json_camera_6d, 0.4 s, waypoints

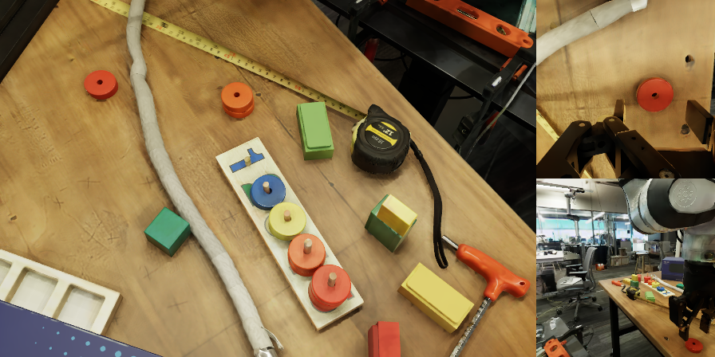R -38 -275 736, -1 48 88, 87 -42 24, 56. Camera 560, 2 -47 -88
{"arm": {"position": [-0.038, -0.275, 0.736], "rotation": [-0.486, -0.771, 0.411, 0.874, -0.423, 0.238], "gripper": 0.056}}

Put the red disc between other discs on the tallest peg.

{"arm": {"position": [-0.037, -0.277, 0.742], "rotation": [-0.497, -0.772, 0.397, 0.868, -0.433, 0.243], "gripper": 0.055}}
